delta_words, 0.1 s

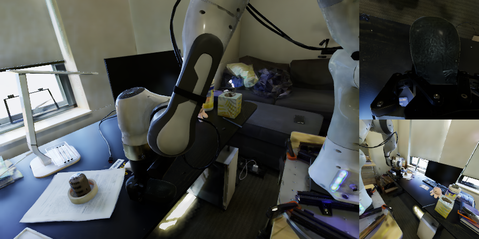R -127 468 426, 0 100 1, -41 1 -91, 69. Camera 499, -2 44 90, 100 5 0

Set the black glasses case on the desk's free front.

R right 40 up 59 away 52 cw 1 tipright 1 close 41
